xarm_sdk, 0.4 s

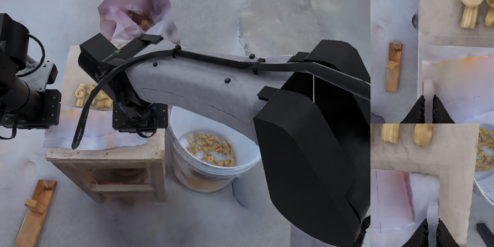R 325 17 44, 20 -4 -98, -8 -100 2, 8. L 346 215 59, 22 1 -98, -8 -100 -3, 8. Camera 54 0 553, 46 -12 -88, -13 -99 7
right.set_servo_cartesian([324.9, 17.1, 43.8, 178.8, -11.8, -4.5])
right.set_gripper_position(76)
left.set_servo_cartesian([346.1, 215.3, 59.0, -178.4, -12.5, -5.2])
left.set_gripper_position(76)

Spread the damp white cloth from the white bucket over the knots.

right.set_servo_cartesian([321.8, 15.8, 68.5, 179.3, -11.8, -5.0])
right.set_gripper_position(0)
left.set_servo_cartesian([343.1, 213.8, 70.7, -179.3, -11.8, -5.0])
left.set_gripper_position(0)
